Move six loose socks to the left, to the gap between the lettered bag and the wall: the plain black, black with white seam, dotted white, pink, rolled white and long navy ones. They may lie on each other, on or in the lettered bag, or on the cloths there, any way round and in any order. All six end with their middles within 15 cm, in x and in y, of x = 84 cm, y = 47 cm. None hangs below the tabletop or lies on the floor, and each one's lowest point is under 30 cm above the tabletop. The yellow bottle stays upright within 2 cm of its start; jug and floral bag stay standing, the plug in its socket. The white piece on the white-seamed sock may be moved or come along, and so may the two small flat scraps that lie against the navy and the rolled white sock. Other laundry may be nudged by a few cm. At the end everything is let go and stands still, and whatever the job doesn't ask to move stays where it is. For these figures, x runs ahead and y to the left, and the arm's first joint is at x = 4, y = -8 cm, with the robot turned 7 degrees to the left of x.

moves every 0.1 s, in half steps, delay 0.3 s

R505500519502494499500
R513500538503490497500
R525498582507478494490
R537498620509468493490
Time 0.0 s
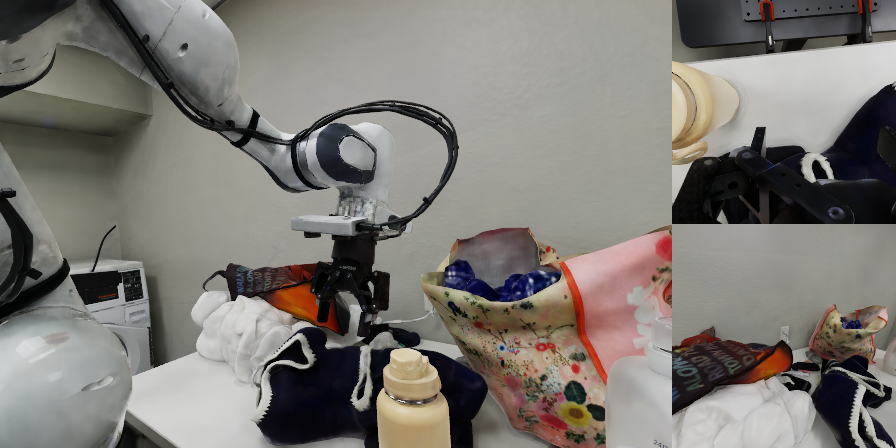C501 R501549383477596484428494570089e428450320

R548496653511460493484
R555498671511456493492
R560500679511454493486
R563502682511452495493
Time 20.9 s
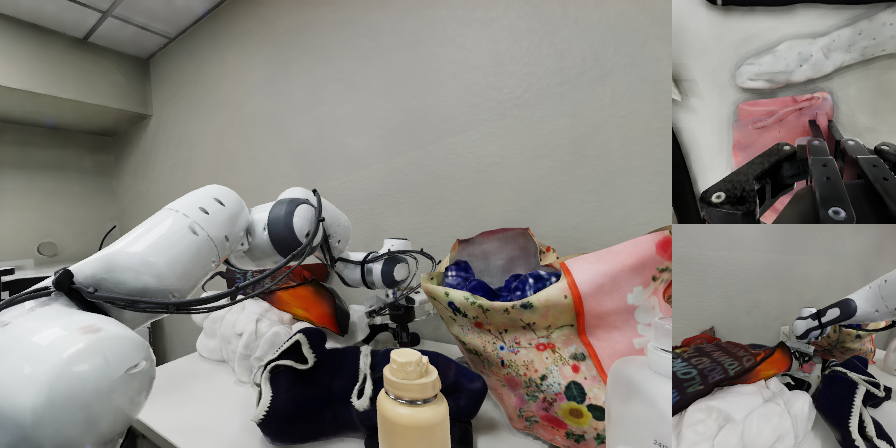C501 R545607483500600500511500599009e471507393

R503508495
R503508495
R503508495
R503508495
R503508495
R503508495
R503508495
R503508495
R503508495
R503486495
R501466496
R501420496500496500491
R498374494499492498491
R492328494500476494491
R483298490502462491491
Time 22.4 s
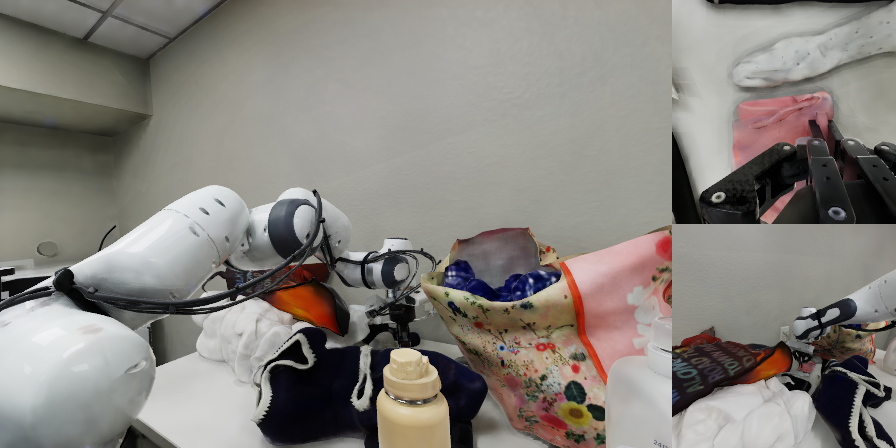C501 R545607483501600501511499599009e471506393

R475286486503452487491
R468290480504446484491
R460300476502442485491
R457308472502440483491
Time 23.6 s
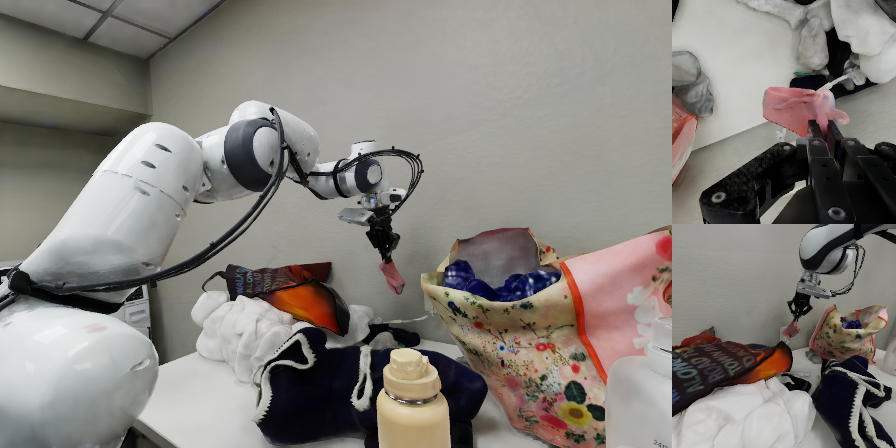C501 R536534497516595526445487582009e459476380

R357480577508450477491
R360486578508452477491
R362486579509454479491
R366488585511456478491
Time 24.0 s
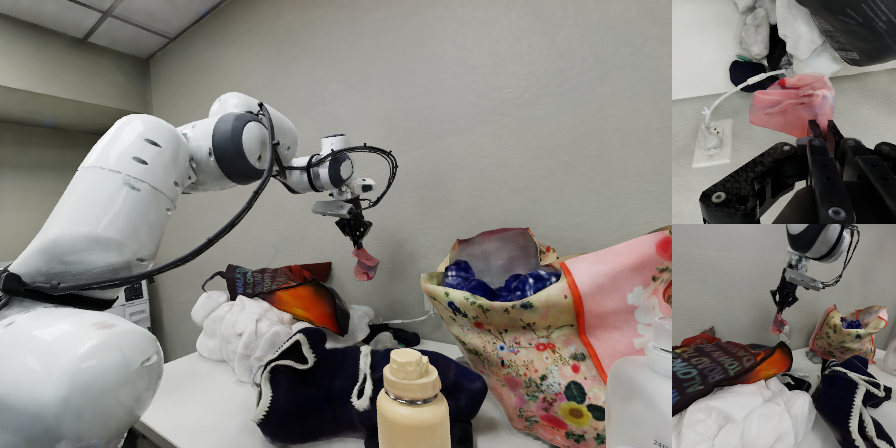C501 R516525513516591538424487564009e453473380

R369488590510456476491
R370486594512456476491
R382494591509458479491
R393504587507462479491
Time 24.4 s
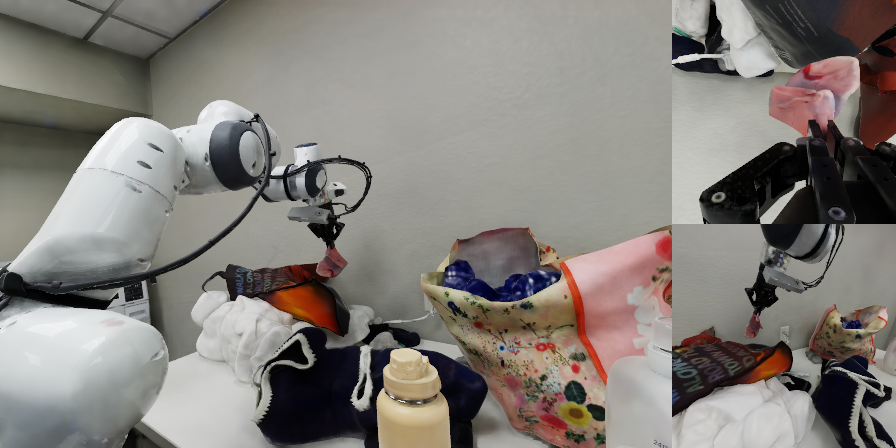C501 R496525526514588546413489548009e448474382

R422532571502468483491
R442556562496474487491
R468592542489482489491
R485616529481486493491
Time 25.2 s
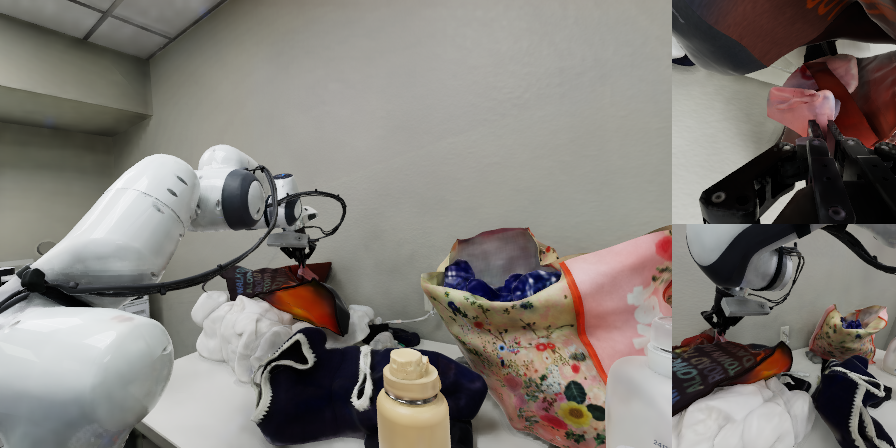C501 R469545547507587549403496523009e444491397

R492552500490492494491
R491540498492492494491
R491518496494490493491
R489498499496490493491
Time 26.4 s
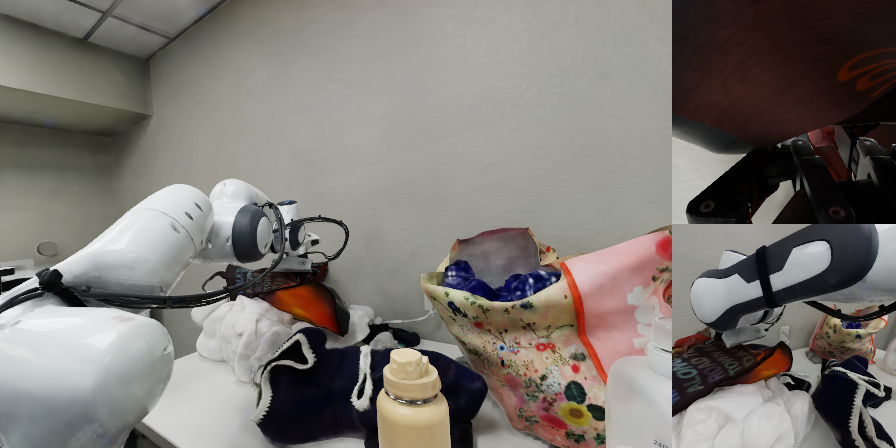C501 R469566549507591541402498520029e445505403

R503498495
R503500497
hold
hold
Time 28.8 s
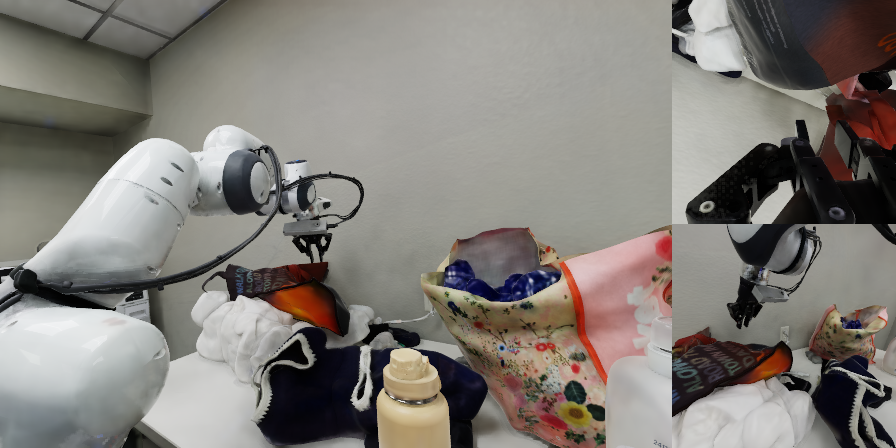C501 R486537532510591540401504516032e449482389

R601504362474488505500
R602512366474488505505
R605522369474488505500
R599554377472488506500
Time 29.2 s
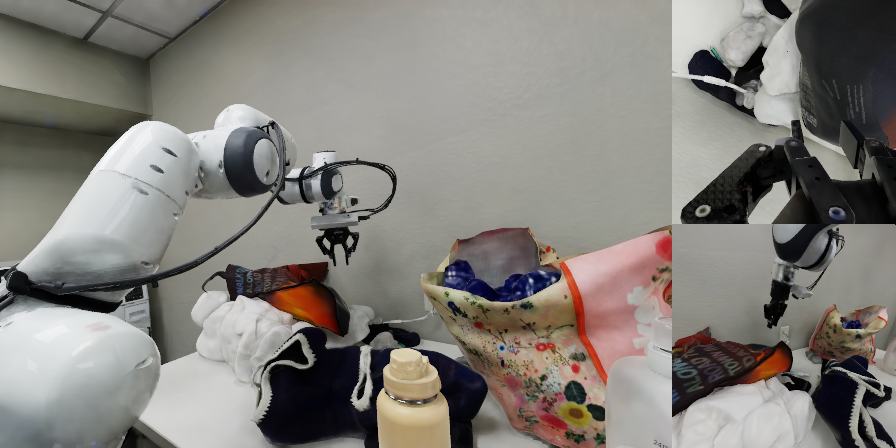C501 R506538509508597525401505510038e455476382

R593580385472488506500
R569620412474488505500
R551652436476488503500
R527674463480490501500
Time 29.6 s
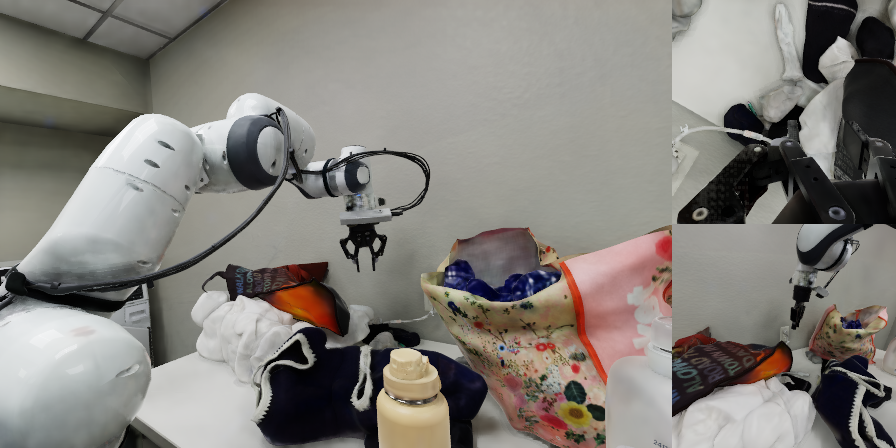C501 R522541491505599512400505504042e460474377

R514682482484490500500
R509662495489492499500
R510640499491494498500
R511600503495496497500
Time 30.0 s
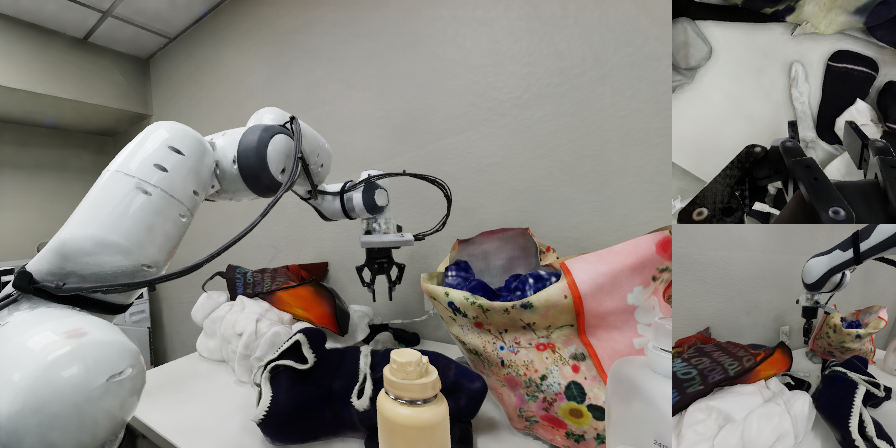C501 R531564476500600496400500497042e465479379

R512572507
R513538511
R514518513503498495500
R512506513503498495500
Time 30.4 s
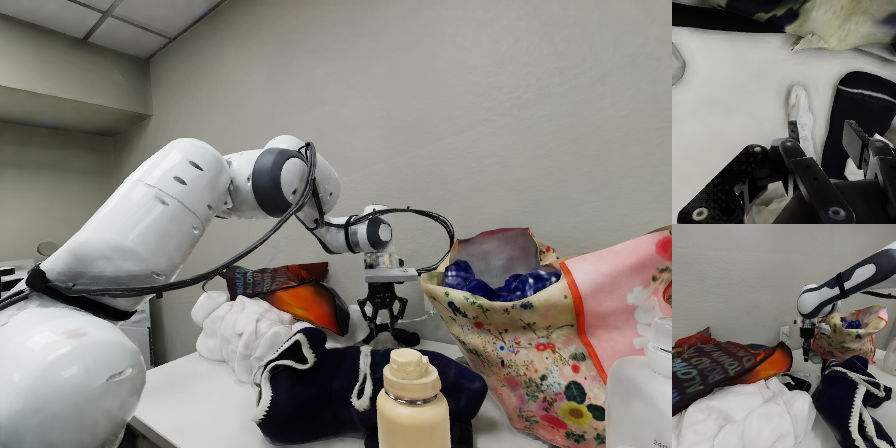C501 R530585473498599489400498494042e468485383

R512504513503498495500
R512504513503500495500
R512504513505500495500
R511504511503500495500
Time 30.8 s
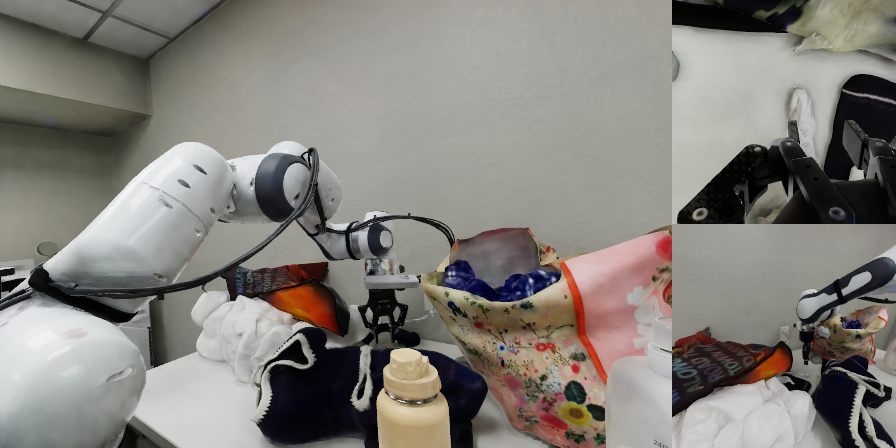C501 R530588473498599489400497493042e469487384

R507504509
R504504505
R502504506
R501502504
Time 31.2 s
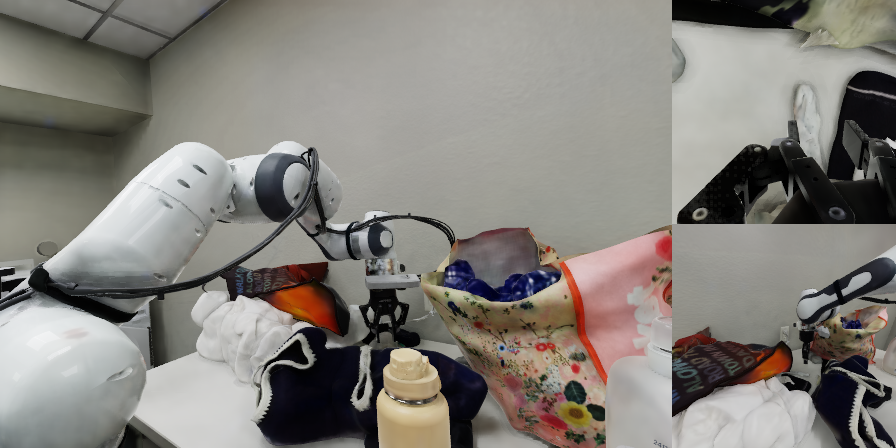C501 R531588474500600490400499493042e469487384

hold
hold
hold
hold
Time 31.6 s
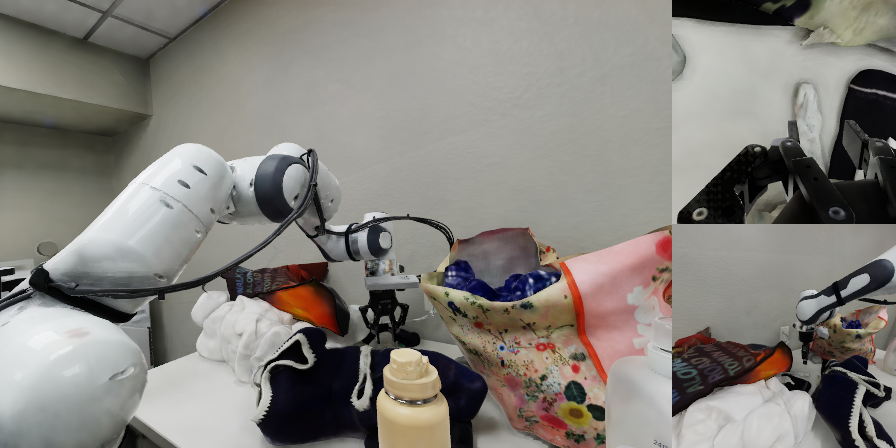C501 R531588475501600490400500493042e468487384

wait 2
R499520498
R499540496
R501574496
R500600494502500499500
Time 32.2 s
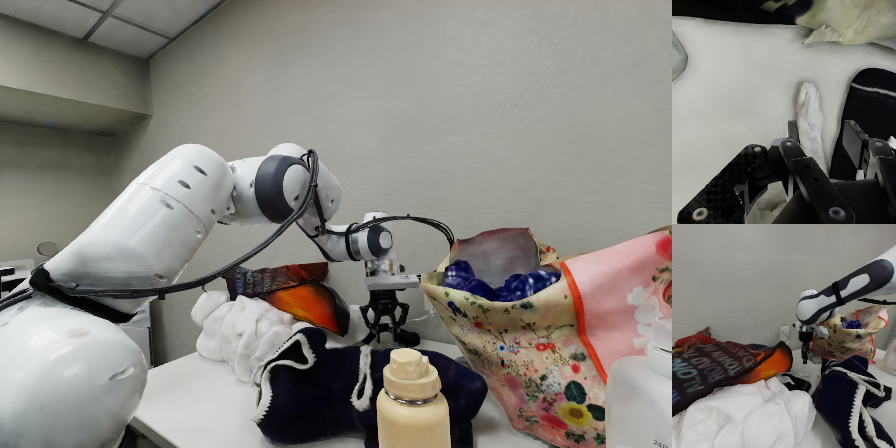C501 R532588475501600490400500493042e469488384

R500600492
R499590490
R497562490
R497540490
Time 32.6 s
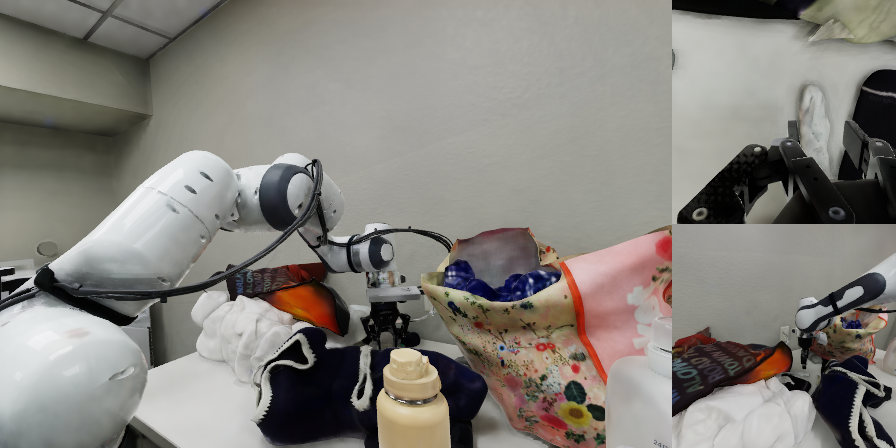C501 R532598475501600490400500492042e470491386

R497518490502502501460
R498504492502502501460
R495498491502502501460
R493500489501502502471
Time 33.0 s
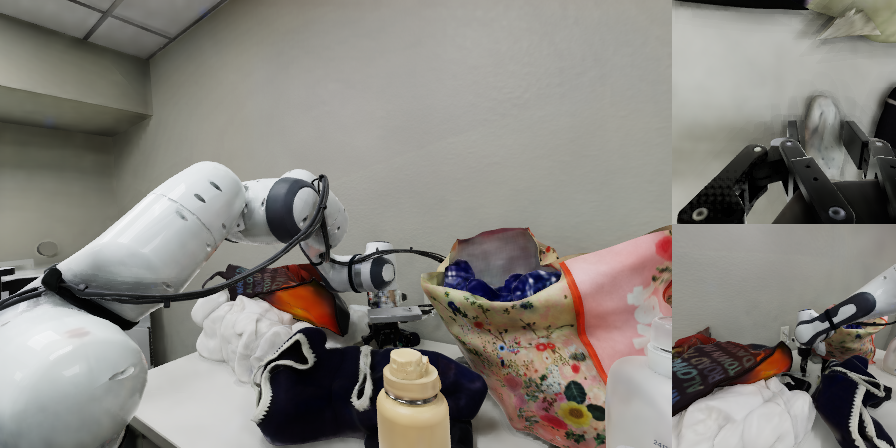C501 R532609474501600490400500492041e471496388

R491500490501502502473
R491500490501502502473
R493500489501502502473
R491500490
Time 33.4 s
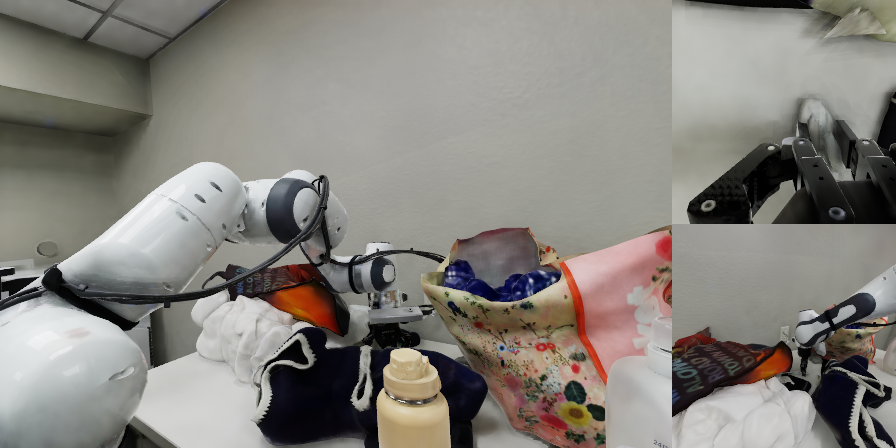C501 R533609475502600491400501492027e471496388

R492500492
R492500494
R495500497
R496500499
hold
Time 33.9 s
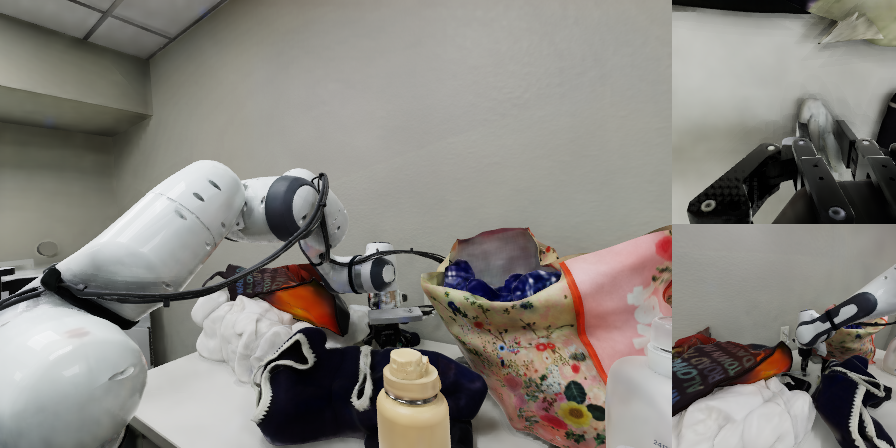C501 R532609474501600491400501493027e471495388

hold
hold
hold
hold
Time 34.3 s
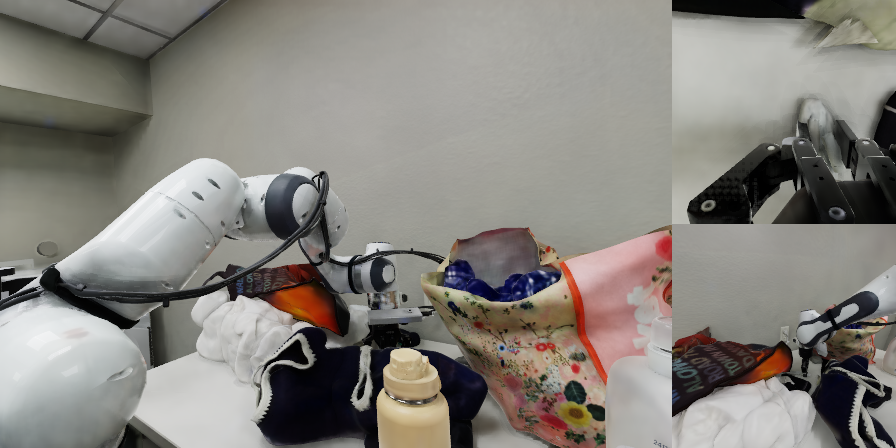C501 R532609473501600491400500493027e471495387

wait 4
R501480504
R502460506
R503412510502500499490
R503370512502502499490
R500332515506504498490
R498312517510506497490
R495308518513508496490
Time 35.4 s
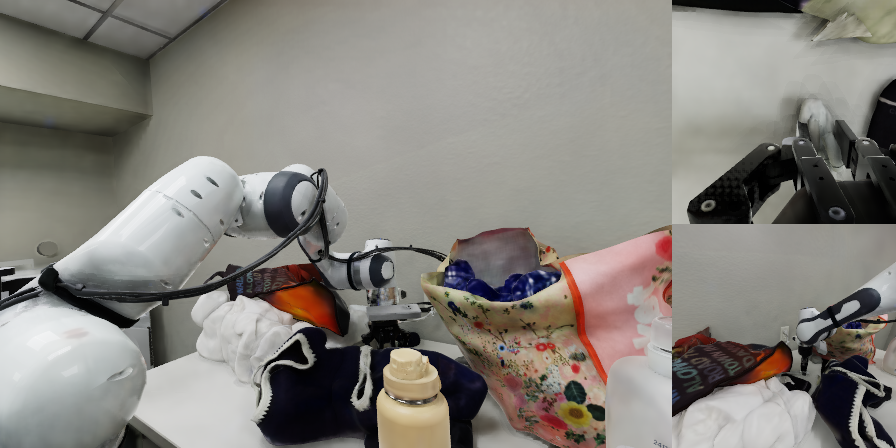C501 R532605474501600492400501493027e470492386

R492310517513510496490
R490316517516510498490
R490320517516510498490
R483326530518510497490
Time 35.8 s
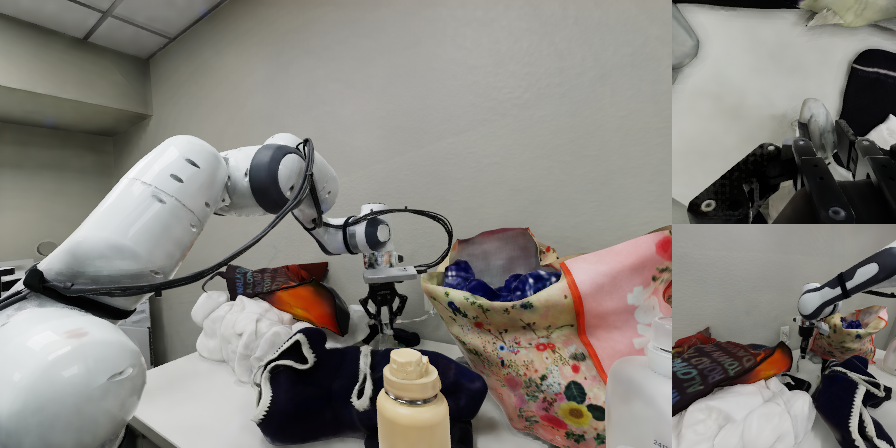C501 R532579479504600499400504496027e467483381

R476330542522510496490
R458346567526510497490
R443360588531510498490
R427390611533510499490
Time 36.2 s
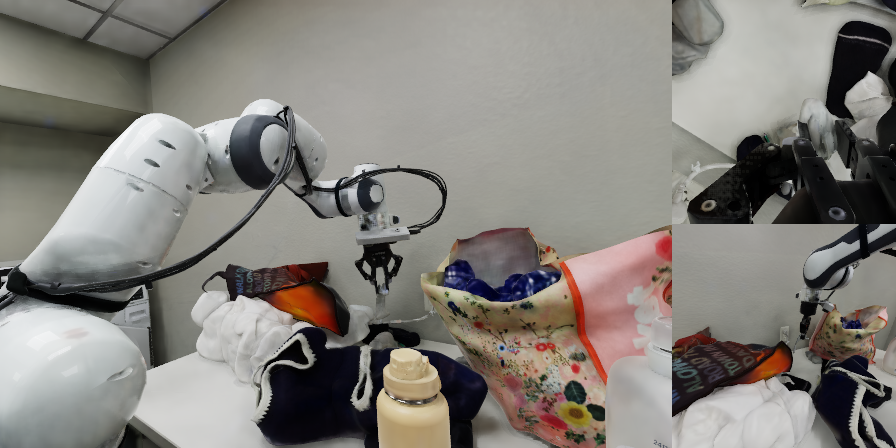C501 R531552483508599509400507501027e462474376

R420414630537510498490
R413448642539508498490
R410470647539508498490
R408486650539506500490
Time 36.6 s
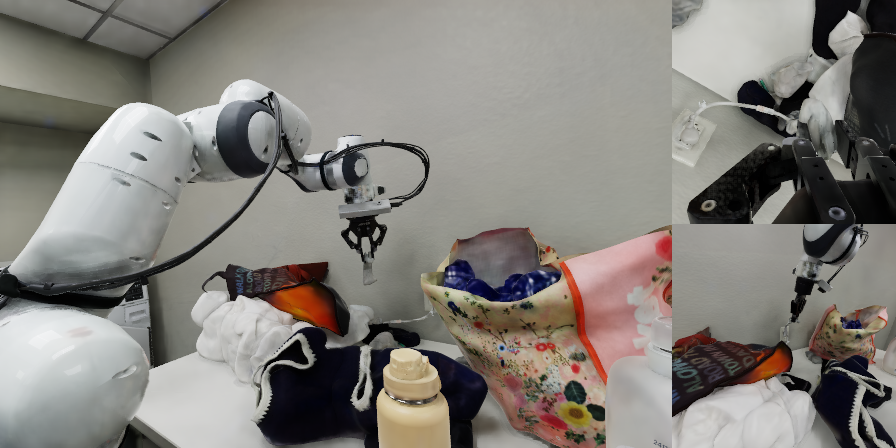C501 R522531496510596524401508508027e458470374

R408498650539506500490
R411502651539506500490
R411502651539506500490
R416500648537506498490
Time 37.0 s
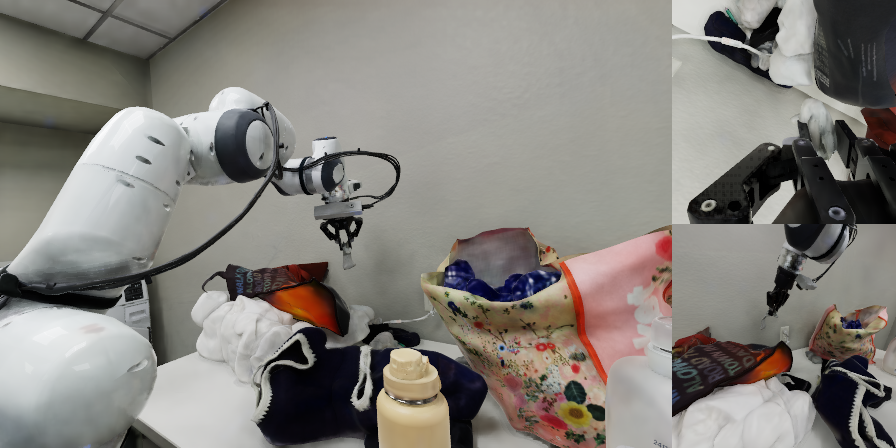C501 R507526517512589543401507513027e454472378

R421498648536506496490
R439512633528506494490
R454528619521506494490
R477562591507504496490
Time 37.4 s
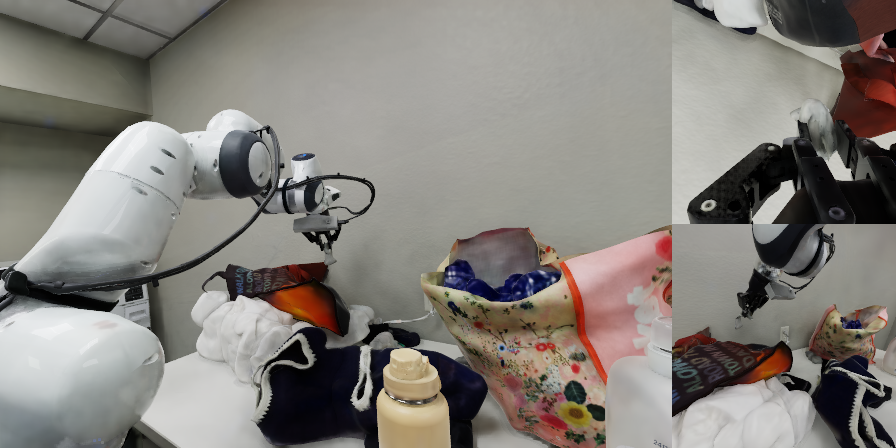C501 R490527538512579560401503517027e450477385

R493588572495504497490
R508600552489502497490
R513602538486502495490
R512592528488502495490
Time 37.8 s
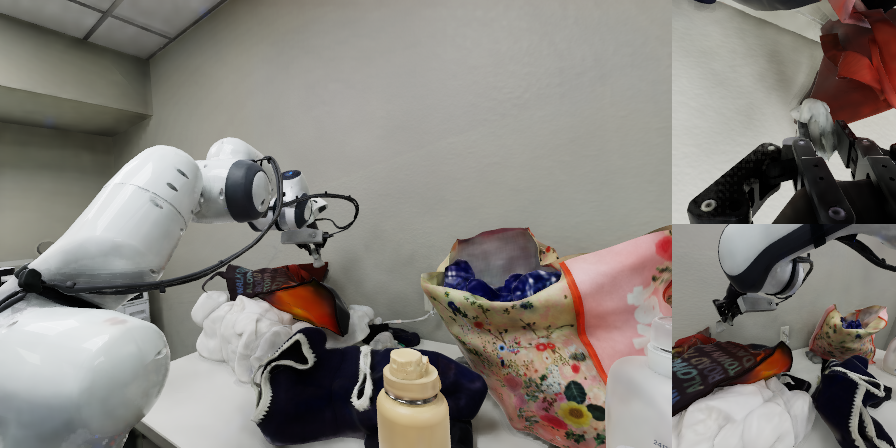C501 R481534551512574566402500519027e448487394

R508582523490500494490
R505562517492500494490
R504548515494500493490
R504524513496500493490
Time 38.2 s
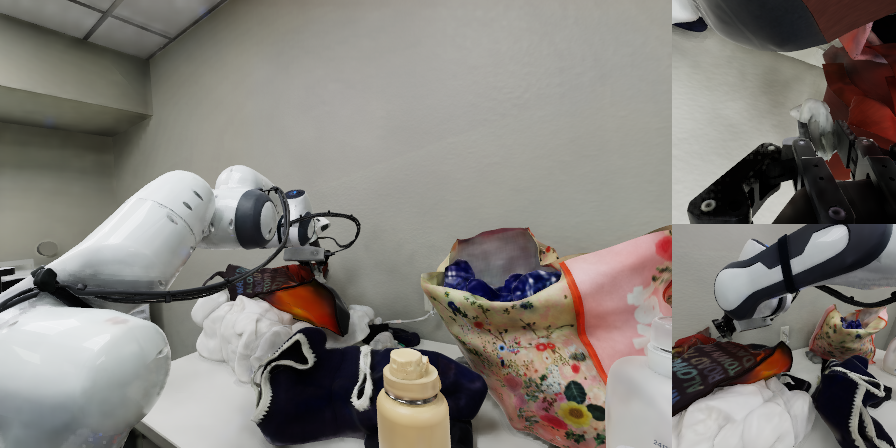C501 R481551555511578561402499520027e448499400

R503508512496500493490
R503496510498500492520
R502494508498500492520
R504496507498500492520
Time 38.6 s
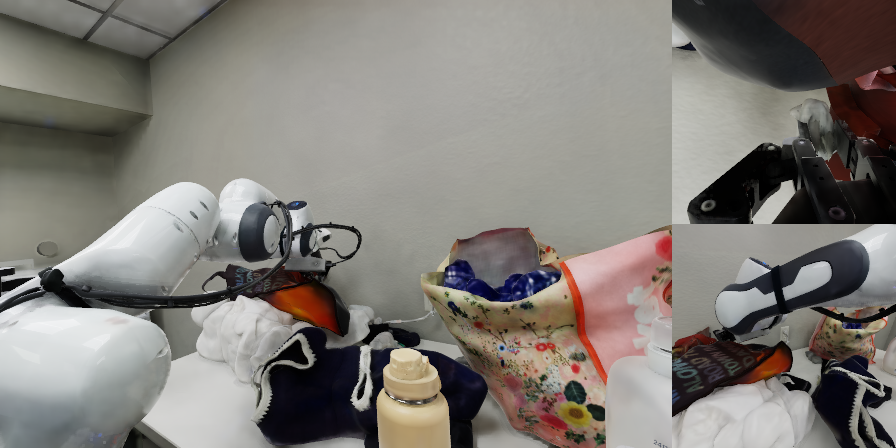C501 R481559556511580559402498520027e449504402

R504498507498500492513
R502496508498500492500
R502496508
R502496506
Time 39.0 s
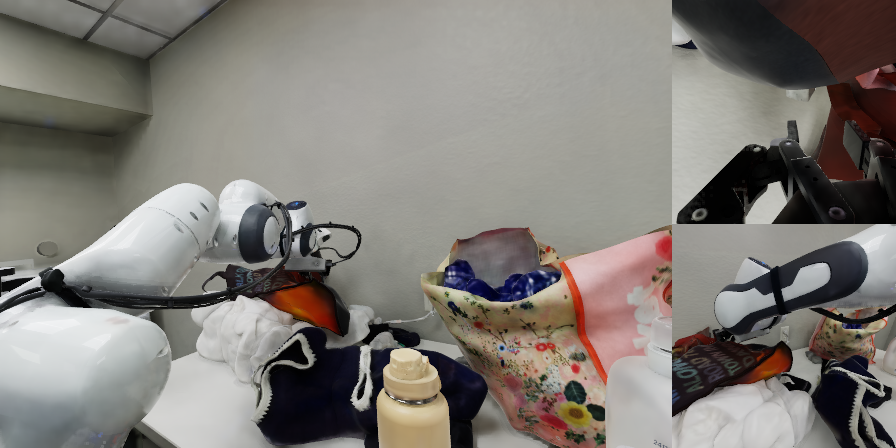C501 R482559556512580559402499520045e449505402

R503496503
R504498501
hold
hold
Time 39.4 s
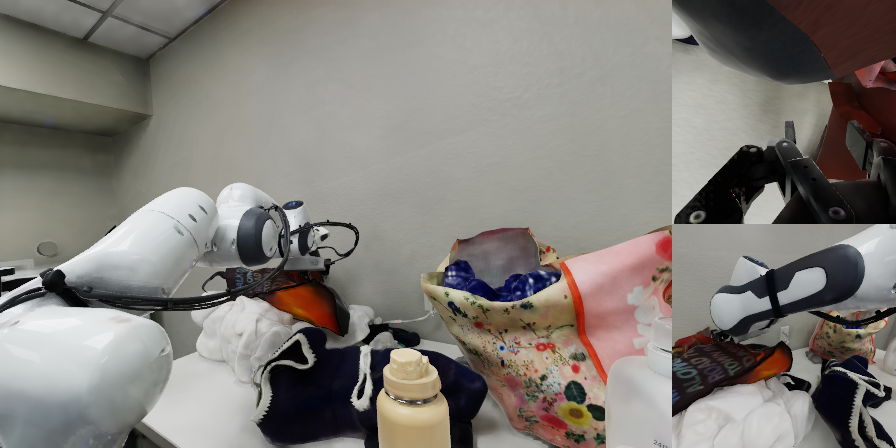C501 R481559557514580559402502520047e447507403

hold
hold
hold
hold
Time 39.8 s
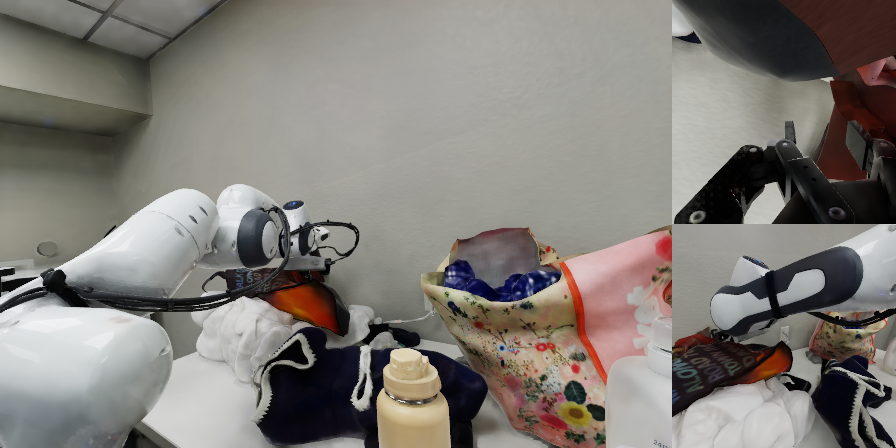C501 R482559558514580559402503520047e448507403

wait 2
R500478492
R499456488502500501500
R499414475504500501500
R498382463506500500500
R516386429498498501500
R533404400490498503500
R558446364474496505500
R574480339464492506500
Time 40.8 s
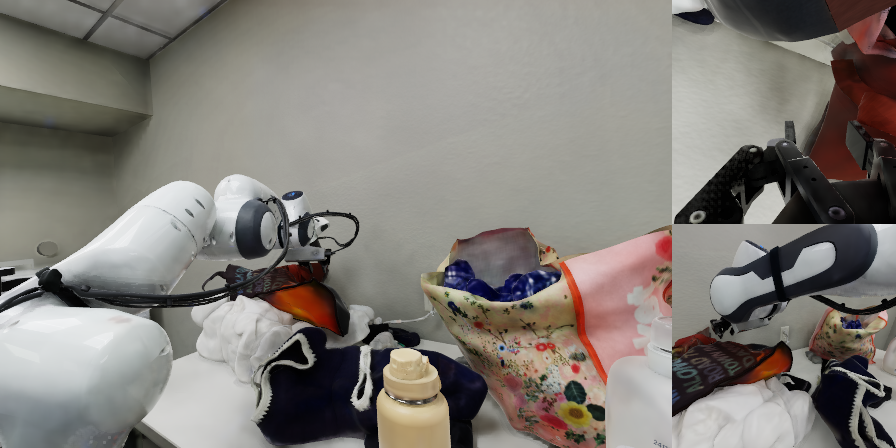C501 R483547557515577561402503521047e448501401

R579500327461490509495
R578508325459488509495
R573510327460488511494
R570508331461488511500
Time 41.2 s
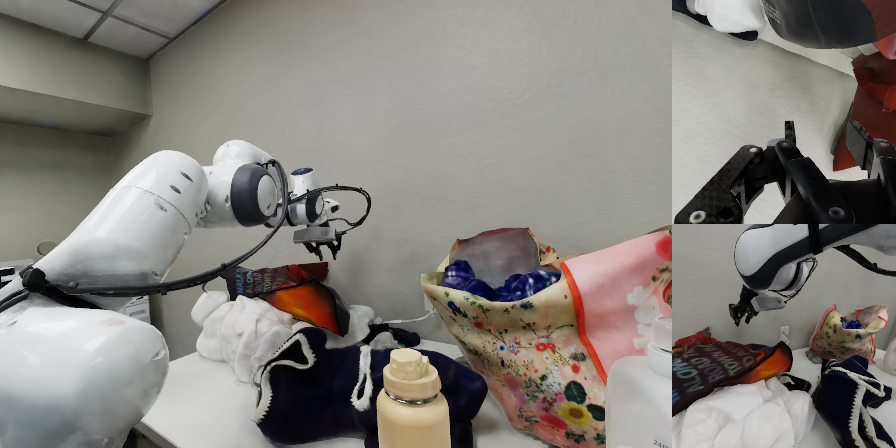C501 R496537541516584552403505522046e451487393

R567516338462488513500
R569524342462488514500
R562552356463486516500
R556578373466486520500
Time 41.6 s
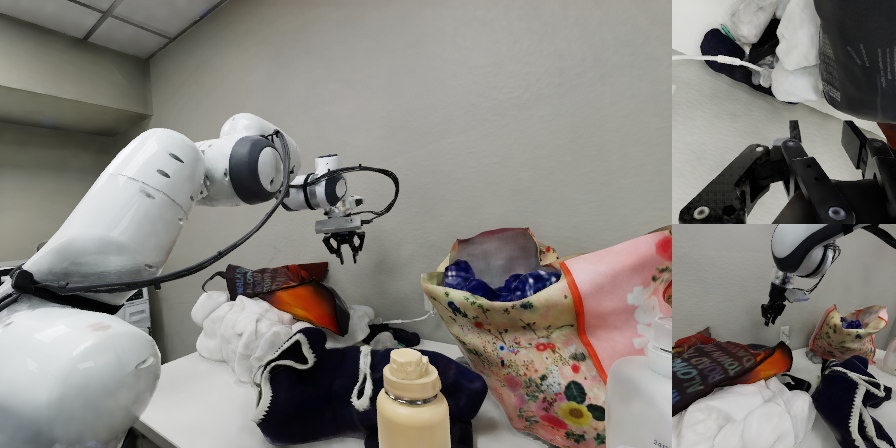C501 R512538516513594532402507520040e456479384

R535618409471486523500
R518650445478488525500
R497672482485488527500
R487680504488488526500
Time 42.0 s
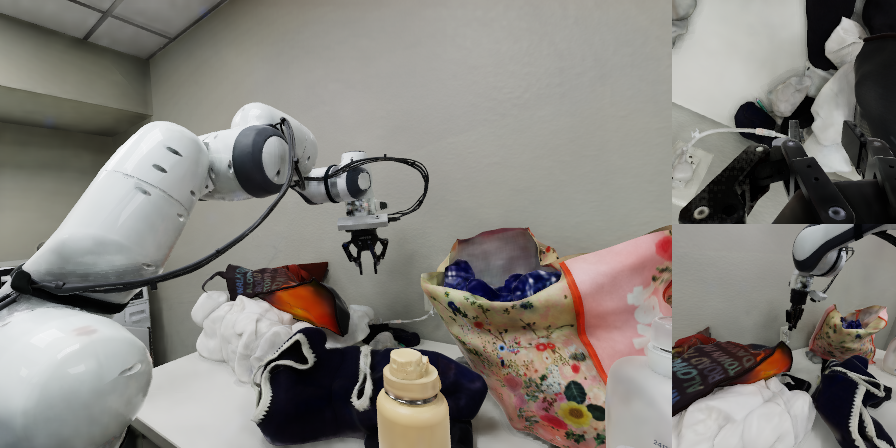C501 R525546493506599512401504517040e462478380

R484656517494490524500
R486630525498490521500
R488590526503492518500
R490560525504492515500
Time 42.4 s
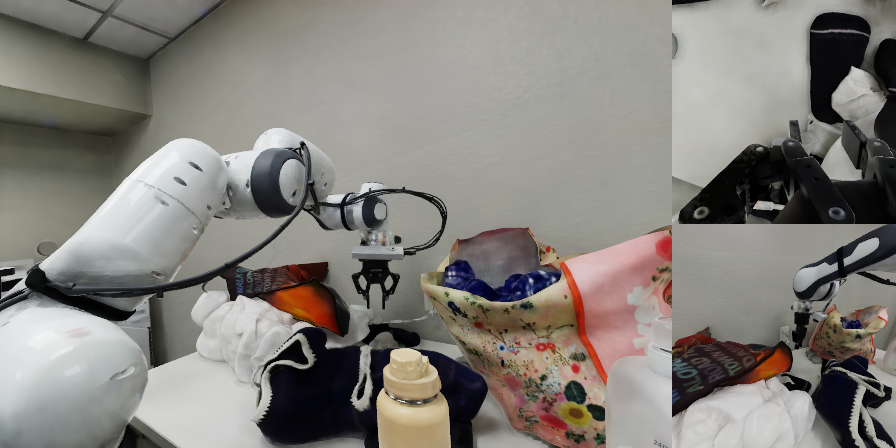C501 R527571486495600500401495514040e467487384

R491528521505494511500
R493506519507494509500
R490496517507494509500
R490492515507494509500
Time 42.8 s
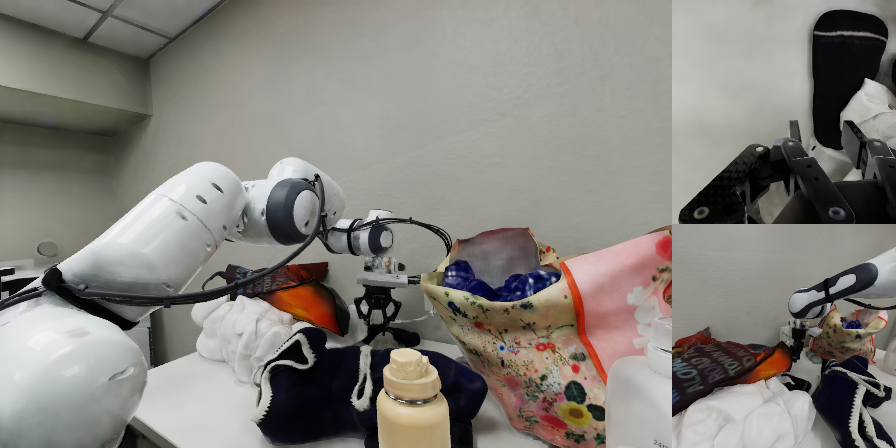C501 R526587486489599496401490513040e471496389

R490496515507494509500
R490498515507494509500
R493502512506496507500
R496502507
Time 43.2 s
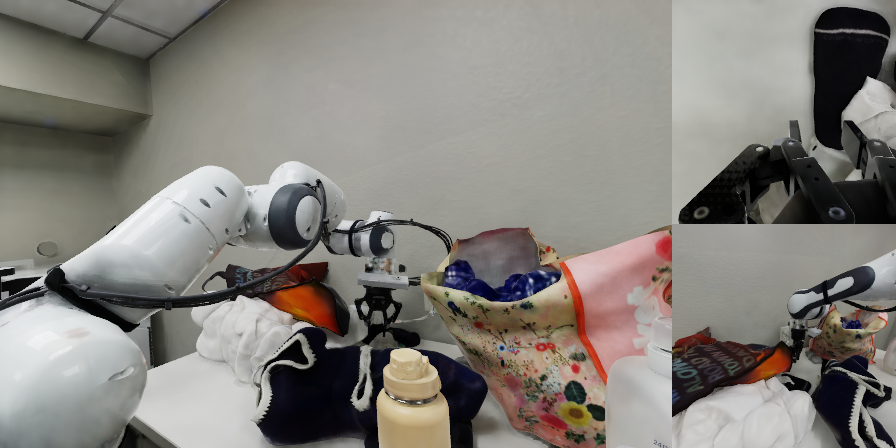C501 R526587487488599496401489513040e471498389

R497502503
hold
hold
hold
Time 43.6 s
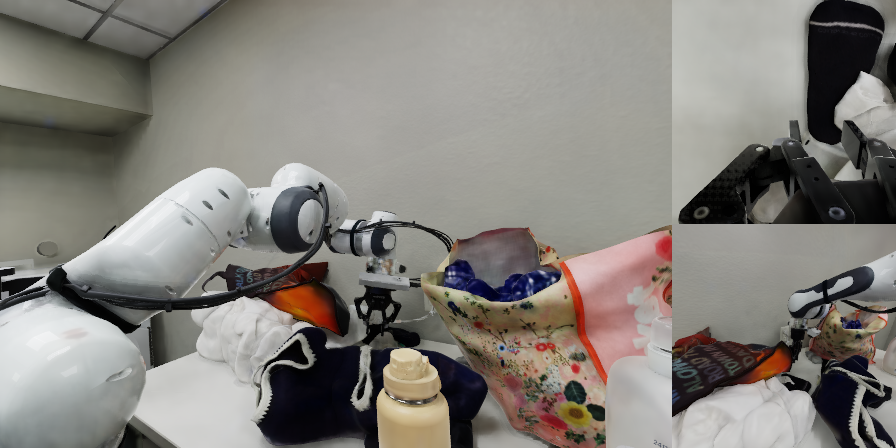C501 R525588489485599498402485511040e472499389

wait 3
R500518500
R496538499501500498500
R492574500501498496500
R487604499
R487604497
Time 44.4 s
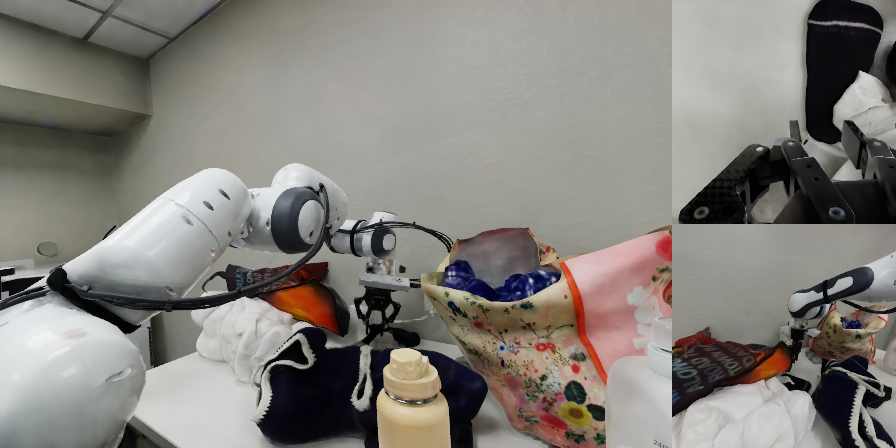C501 R525588489484599499402485510040e472500390

R487594497
R491566498
R493544498
R496522499501496496460
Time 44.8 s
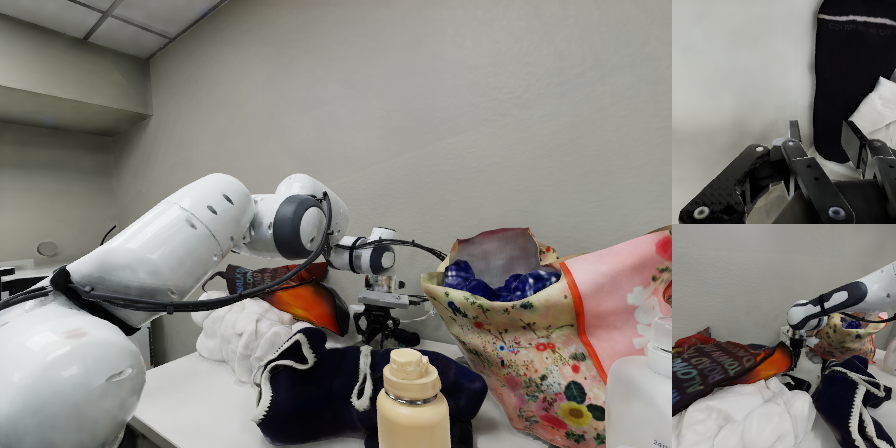C501 R524599489485599499402485510040e473502390

R498510499501496496460
R498504499501498496463
R499504496499498496473
R500506494499498496483
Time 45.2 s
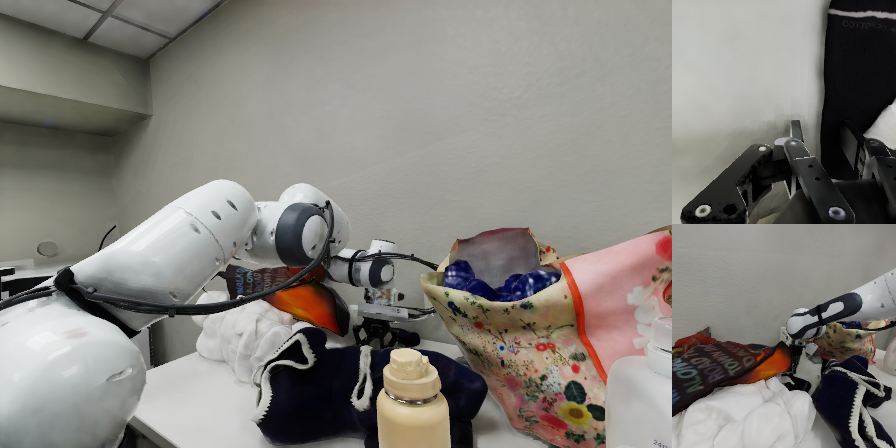C501 R522608489485599499402485510032e473505392

R500508492497498497490
R500508492497498497490
R500506492497500497490
R500506492
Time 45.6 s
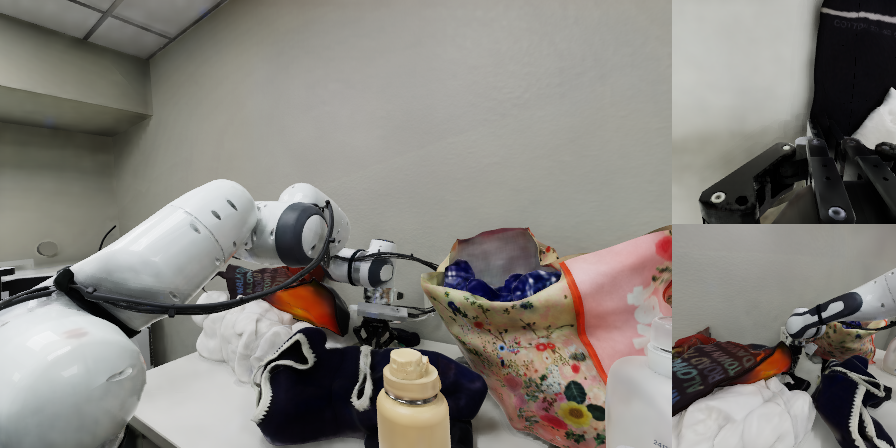C501 R522608490485599500402485509010e473505392

R500506492
R500506492
R500506492
R500506494
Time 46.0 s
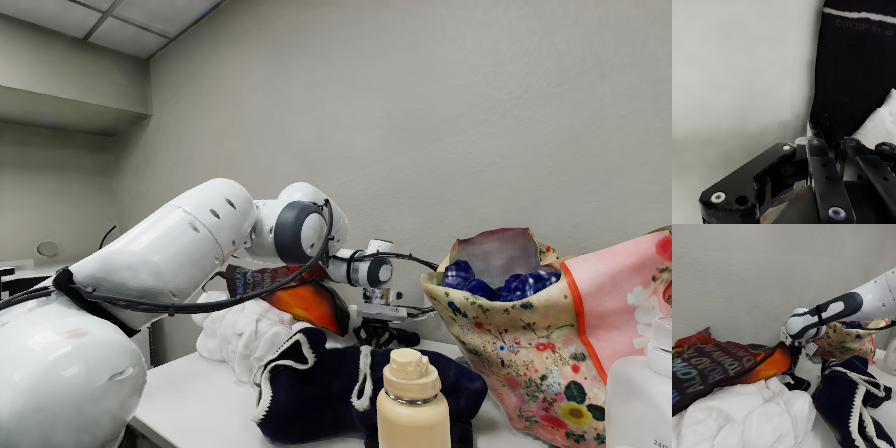C501 R522608490486599500401486508010e472504392

R500506494
R501506496
R501506496
R501506496
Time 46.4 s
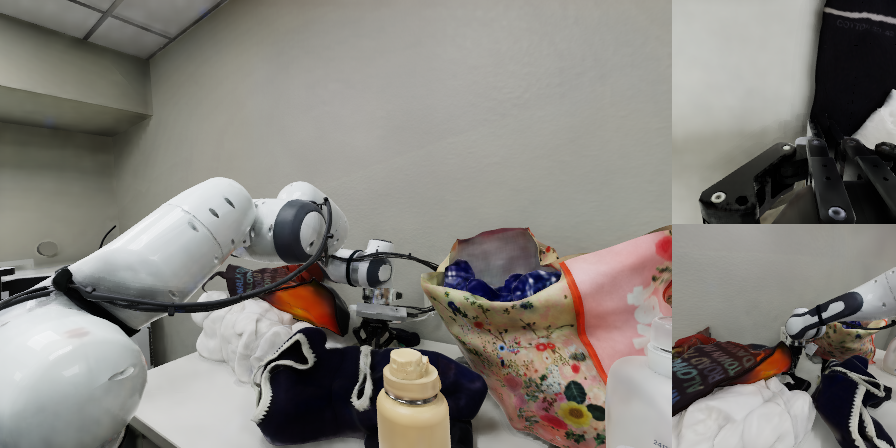C501 R522608489487599500401487508009e472504391

R501506496
R501504496
R501504496
R501504498
R501506498
R501504498
R501504498
R501504498
R503482497
R508460498
R512410499500502500491
R515362500501502498491
R512316505509504493491
R506288507511504489491
R499278502515506486491
R493282496515506486491
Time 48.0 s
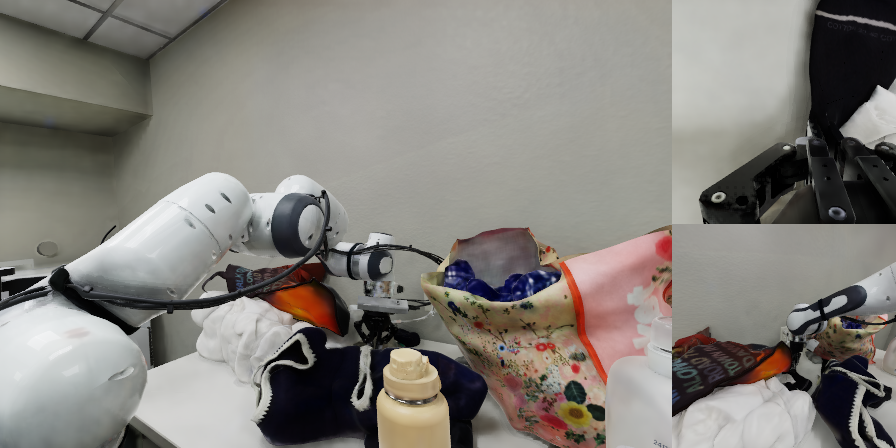C501 R524603488488599499401488508009e472501391

R488288493515508486491
R488294493515508486491
R480300503517508485491
R475302515519508485491
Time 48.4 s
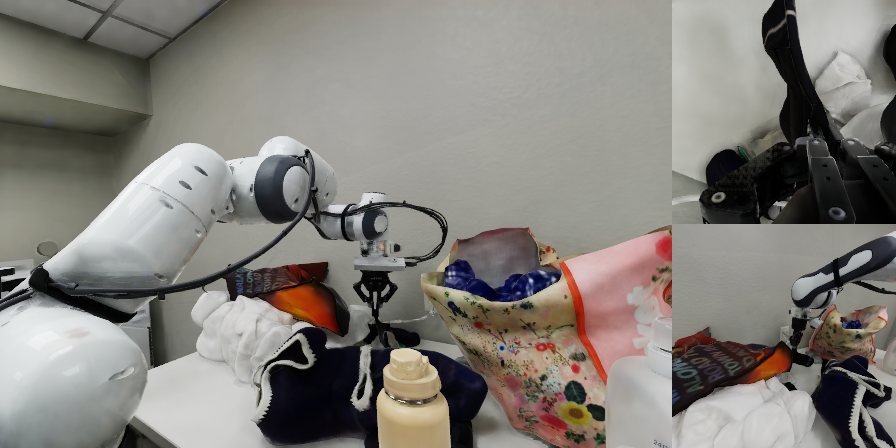C501 R527570491496600508400496509009e467486384

R458318545525508485491
R444330569529508486491
R427364605538506487491
R416392633542506488491
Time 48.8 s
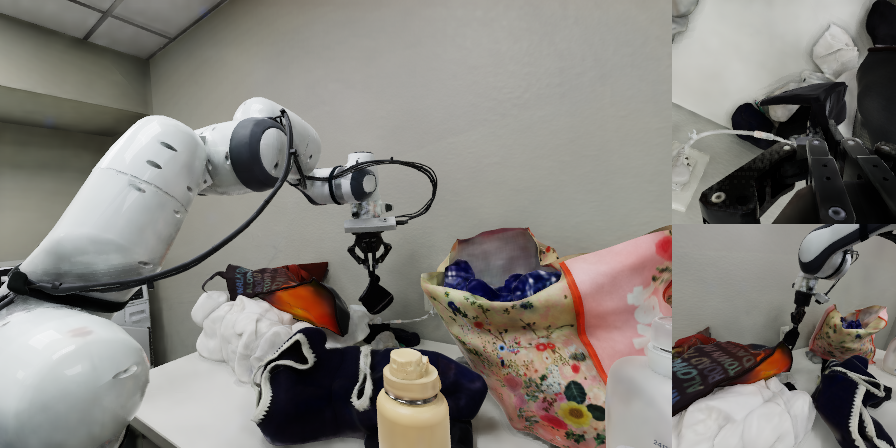C501 R525542493506598518401503512009e461475377

R407432650543506492491
R402458658545504496491
R402474664543504498491
R407482667544504500491
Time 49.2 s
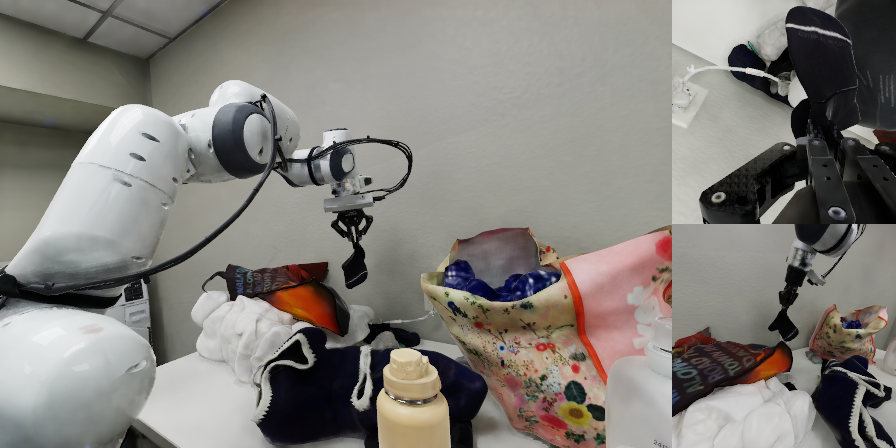C501 R515523507513593535402508515009e455471376

R411482668544504500491
R414476671546504500491
R427472655541504499491
R439470641537504500491
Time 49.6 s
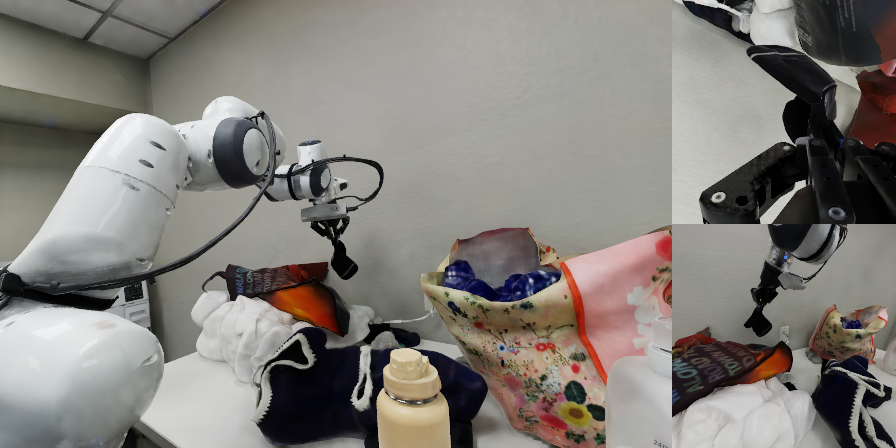C501 R498523529516584553402507517009e450474382

R462466612529504500491
R479464589523504502491
R496462561517504502491
R505462542513504503491
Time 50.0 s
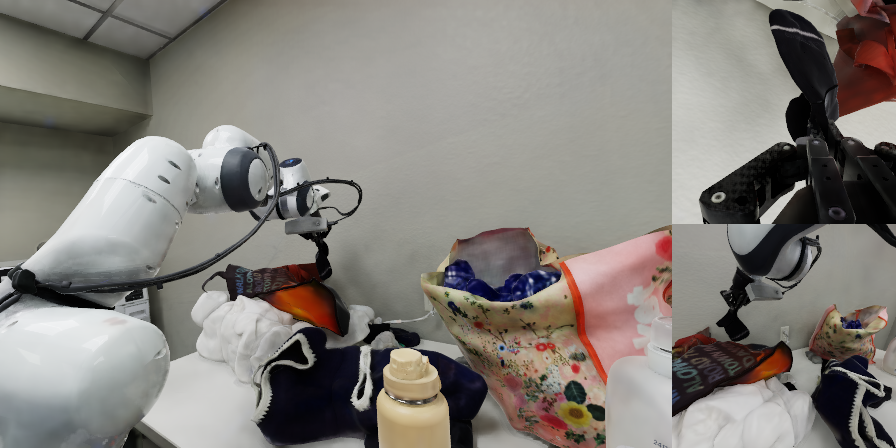C501 R485524548516573566402505518009e447482390

R510462528511504501491
R510464522509504502491
R509464518509504502491
R507466519509504502491
